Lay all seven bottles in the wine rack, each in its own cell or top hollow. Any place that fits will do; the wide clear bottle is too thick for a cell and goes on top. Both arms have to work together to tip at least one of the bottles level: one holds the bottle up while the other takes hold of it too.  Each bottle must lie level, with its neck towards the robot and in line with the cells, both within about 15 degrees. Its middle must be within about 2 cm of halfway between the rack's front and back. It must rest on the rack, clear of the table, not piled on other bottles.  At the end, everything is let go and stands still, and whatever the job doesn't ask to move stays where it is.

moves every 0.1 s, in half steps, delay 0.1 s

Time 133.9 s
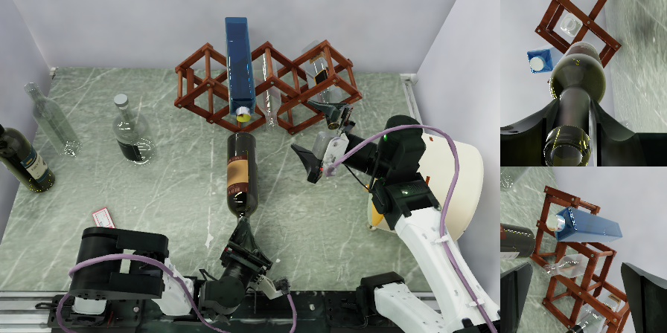C558 R531657372413507549527423558086 L507709341543508590483599499028

R516522509453504507500 L520508551508498490490
R518520511449504510500 L516514548507498495490
R521518512445506511500 L511522547506496499490
R521516514449506510500 L511520545506496499490
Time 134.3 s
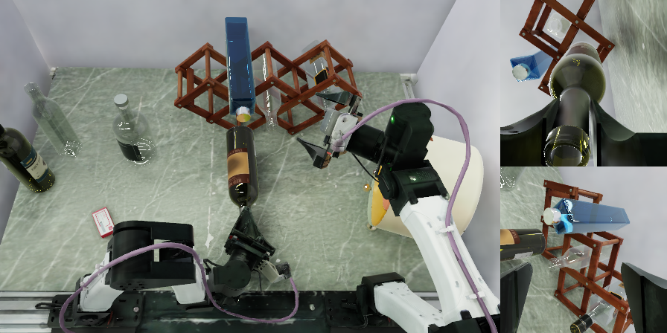C558 R534654375415511552533434568086 L508715351540509591479598500028

R525510515445508513500 L509512533505496497490
R527510515440510516500 L503494516505498493490
R535504520433512520500 L507480505506500489490
R537502521431514520500 L509476502505502487490
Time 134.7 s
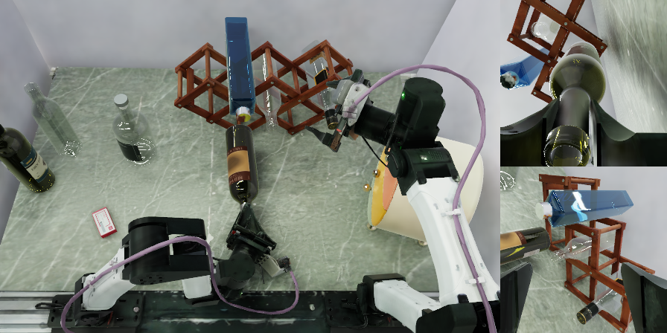C558 R539650380419516556541448575086 L508720355537511592474597499028

R534506518427514523500 L507478503505502487490
R533510514427514523500 L506478501505502487490
R529512511429514524500 L504478501505500487490
R526514507435512523500 L502482502504500489490
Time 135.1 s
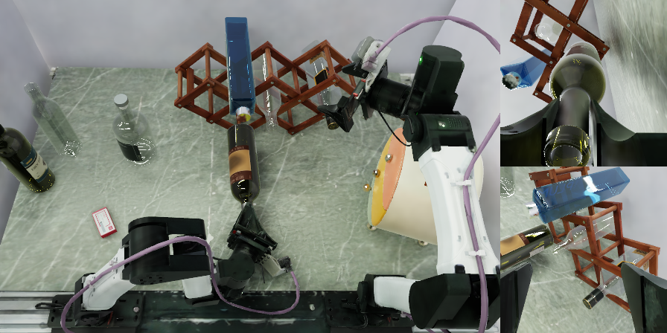C558 R546645387423524560552470580086 L509719355538509592475597500028

R520516500443508522500 L502488502502500491490
R511520492454504517500 L500492502502500491490
R506518491464502515500 L500494500501500494490
R502516491472500512500 L500494500501500494490
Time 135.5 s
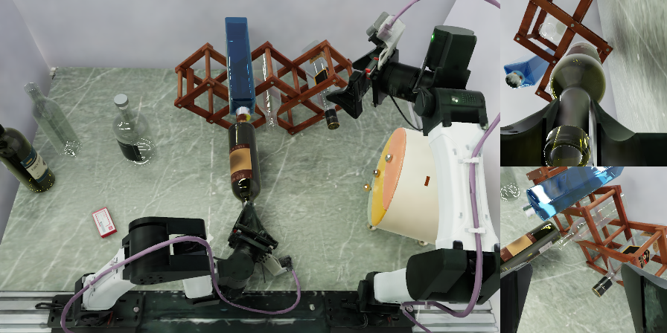C558 R550643390426529560559487579086 L509719355538508592476597501028

R504510497478500511500 L500490500500500492490
R504508501480500510500 L500488500500500492490
R506510501480500510500 L500488502500500492490
R507508503480500510500 L500490500500500492490
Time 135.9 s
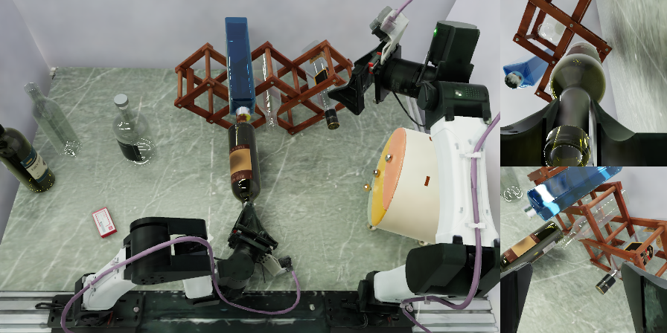C558 R551642391426531560561492579086 L509719355538508592476597501028

R506510501482498510500 L500490500500500492490
R502514498484498509500 L500490500500500492490
R498518492484496509500 L500490500500500492490
R496518491484496509500 L500490500500500492490
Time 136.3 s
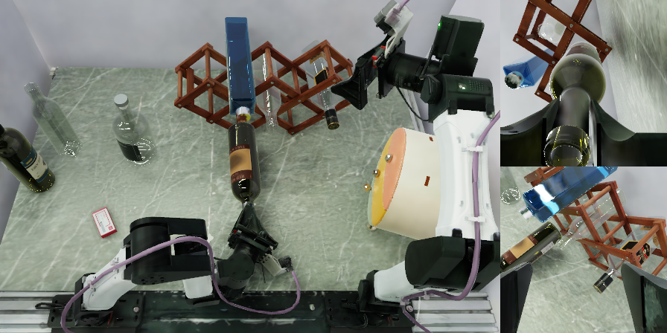C558 R552641393427531561563493578086 L509719355538508592476597501028

R496518491485496509500 L500490500500500492490
R496516491485496509500 L500490500500500492490
R496516493487496507500 L500490500500500492490
R497514495489496506500 L500490500503500493490
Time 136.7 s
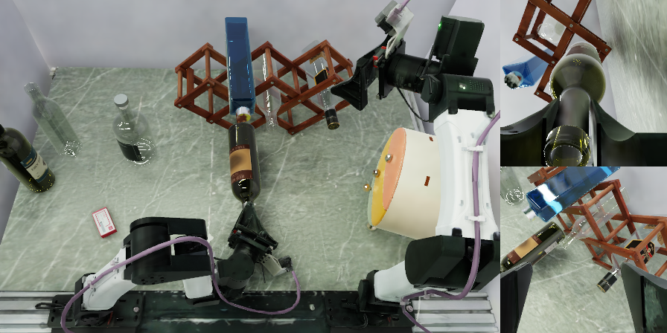C558 R552642392426531560562497578086 L509719355538508592477597501028

R497510496493498504500 L500490500503500493490
R497502496 L500490502503500493490
L500488502503500493490
L500490500503500493490
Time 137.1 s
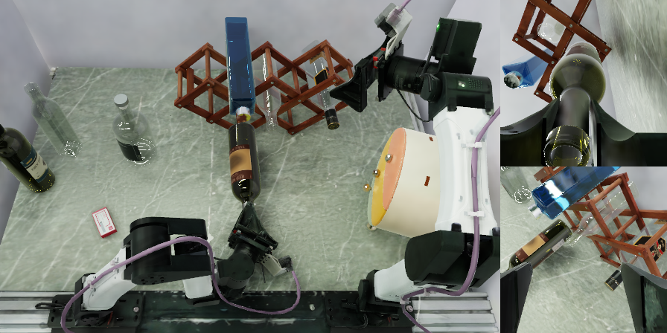C558 R552644392425532557561502579086 L509719355538508592477597501028

L500488500503500493490
L500488500503498493490
L500488502503498493490
L500488500503498493490
L500488500503498493490
L494474522497498496490
L490460543492498500490
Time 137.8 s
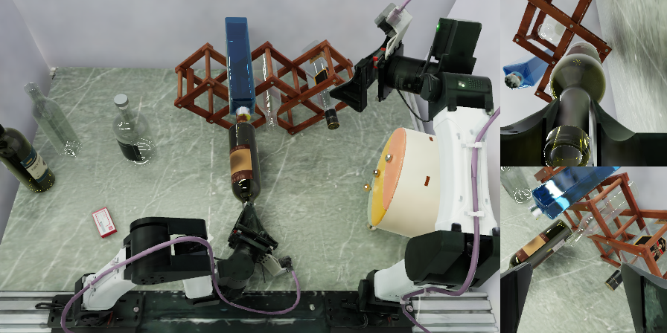C558 R552644392425532557561503579086 L509719355539508592476597501028

L492462540492498500490
L495478527493500504490
L503512504490504512490
L509538494490506520490
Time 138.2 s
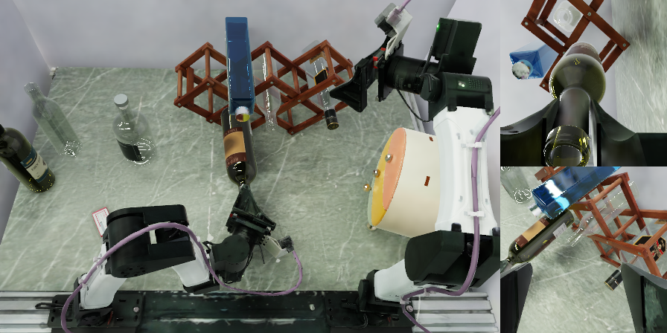C558 R552644392425532557561503579086 L507709362535504594485599501028

L509538494490506520490
L509534494491506518490
L507532495491504518490
L505528495493504516490
